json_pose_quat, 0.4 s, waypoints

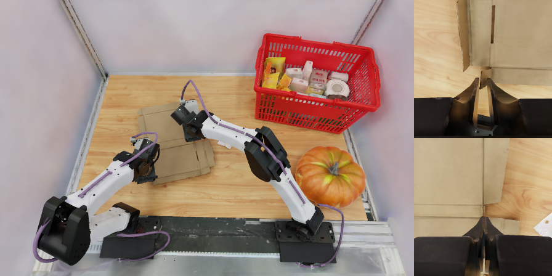R 366 102 47, 54 14 -83, 24 -97 -1, 1. L 177 268 49, 36 17 -92, 25 -97 -8, 13. Camera -164 17 952, 50 3 -87, 3 -100 -2
{"right": {"position": [0.366, 0.102, 0.047], "rotation": [0.038, -0.950, -0.115, -0.288], "gripper": 0.001}, "left": {"position": [0.177, 0.268, 0.049], "rotation": [0.065, -0.973, -0.115, -0.192], "gripper": 0.013}}

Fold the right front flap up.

{"right": {"rotation": [0.038, -0.950, -0.113, -0.288], "gripper": 0.000}, "left": {"position": [0.177, 0.257, 0.061], "rotation": [0.040, -0.974, -0.113, -0.194]}}
